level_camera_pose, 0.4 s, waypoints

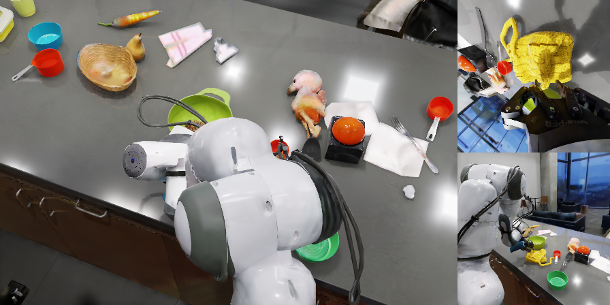R -59 1030 661, 39 79 47, -88 48 -6, 49. Camera 1091, 0 83 56, 100 0 0
R485758415539579547412548494049

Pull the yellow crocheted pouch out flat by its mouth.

R485758417540579548412547495000
